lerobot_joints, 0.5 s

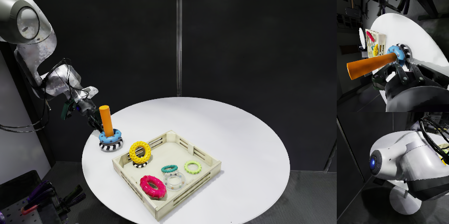R joints 28 46 18 -99 -52 100 66, 486 244 57, 12 -74 -66, -12 65 -75, 29. Camera 191 -506 568, 60 64 -49, 72 -69 -2
{"j1.pos": 27.6, "j2.pos": 45.8, "j3.pos": 18.0, "j4.pos": -99.4, "j5.pos": -51.9, "j6.pos": 100.5, "j7.pos": 65.8, "grip.pos": 33}

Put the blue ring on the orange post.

{"j1.pos": 27.6, "j2.pos": 46.5, "j3.pos": 18.1, "j4.pos": -99.0, "j5.pos": -52.5, "j6.pos": 100.9, "j7.pos": 66.8, "grip.pos": 0}
